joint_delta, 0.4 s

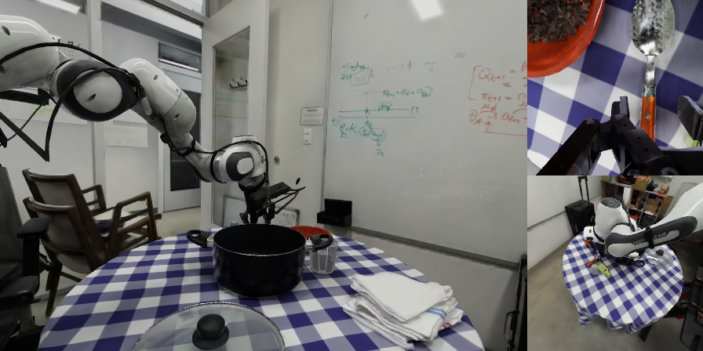R joints 11 67 9 -59 -15 139 -70, 804 222 48, 25 1 -97, -97 -7 -25, 46. Camera 360 -541 338, 50 86 -10, 87 -50 3

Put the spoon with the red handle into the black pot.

R506564500577500483489499
